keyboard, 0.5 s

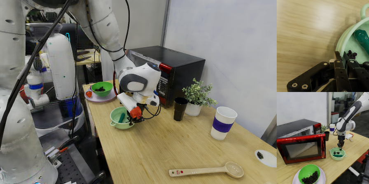R -33 550 610, -31 95 4, -59 -22 78, 7. Camera 596, 1 50 86, 100 -1 0

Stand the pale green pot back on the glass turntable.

> d24 r60 w11 i1 e7 j1 x7
